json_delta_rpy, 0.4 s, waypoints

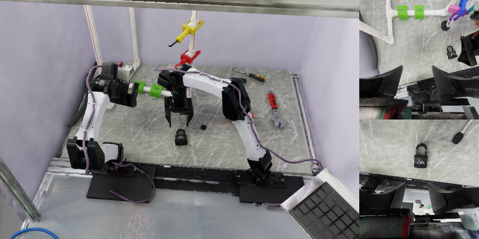R 182 50 132, 0 6 -100, 17 -98 -6, 67. L 202 276 228, 68 -17 -71, -24 -97 1, 87. Camera -740 -45 1165, 67 7 -74, 9 -100 -1

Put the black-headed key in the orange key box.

{"right": {"position": {"x": -9.7, "y": -27.6, "z": 2.1}, "rotation": {"roll": -5.3, "pitch": -0.2, "yaw": 20.9}, "grip": 0.77}, "left": {"position": {"x": 0.2, "y": 0.0, "z": 0.3}, "rotation": {"roll": 0.0, "pitch": -0.1, "yaw": 0.0}}}
